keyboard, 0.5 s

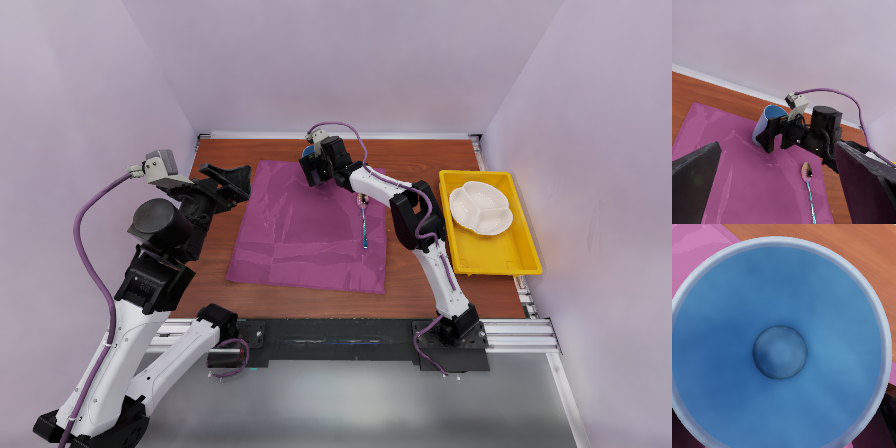R -59 789 647, -48 55 68, 82 0 57, 87. L -223 471 374, 8 -1 100, 87 -49 -8, 87. Camera 853, 0 88 48, 100 0 0

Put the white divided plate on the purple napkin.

R> d30 r24 s41
